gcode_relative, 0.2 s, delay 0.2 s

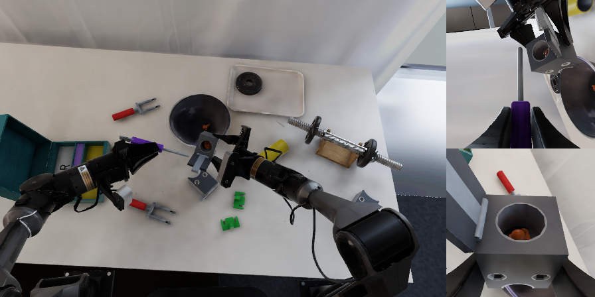R 357 2 150, 54 77 -34, 75 -26 60, 52. L 293 142 244, 55 -80 -23, -5 24 -97, 16. Camera 17 0 867, 42 -3 -91, 4 -100 5

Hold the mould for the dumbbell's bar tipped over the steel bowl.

T1 G91 G1 X0.0 Y0.0 Z0.0 A0.0 B0.0 C0.0 S11.4
T2 G91 G1 X0.2 Y0.2 Z-0.6 A0.0 B0.0 C0.0 S0.0
